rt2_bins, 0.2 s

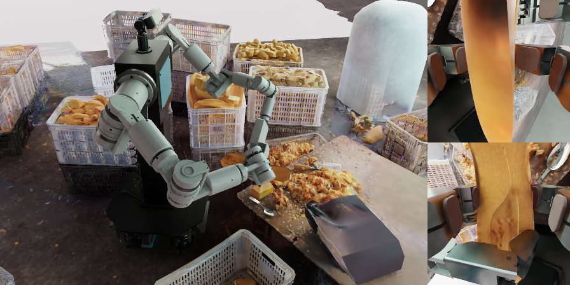R 543 -82 562, 14 68 -72, -28 -67 -69, 80. L 469 -116 531, -22 -69 -69, -22 -66 72, 21. Camera 456 -1499 1675, -9 82 -56, 99 10 0

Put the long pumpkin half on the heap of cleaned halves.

0 127 127 130 129 129 127 0 128 128 128 128 128 128 227
